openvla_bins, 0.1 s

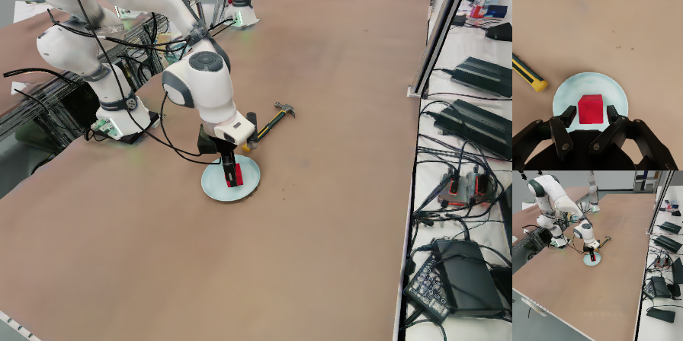R -71 11 817, 10 66 75, 13 73 -67, 63. Camera 646, -11 -66 -75

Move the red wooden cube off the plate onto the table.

128 128 128 128 128 128 255
